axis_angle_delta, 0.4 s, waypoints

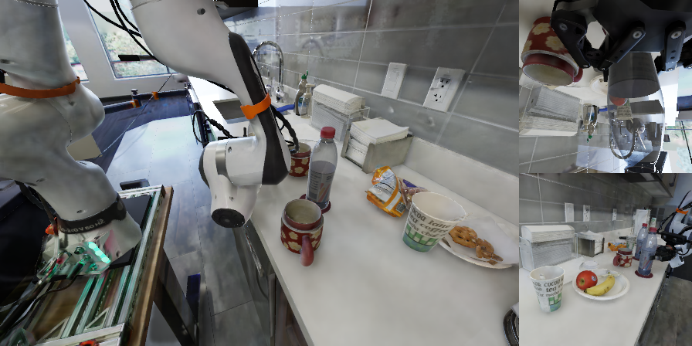R 443 168 100, 39 92 -3, -92 39 0, 64. Camera 316 -445 412, 17 81 -56, 97 -22 -4

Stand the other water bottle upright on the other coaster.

position: -0.2 -0.1 -0.3; rotation: -0.26 0.96 0.14 0.4; gripper: 8.8
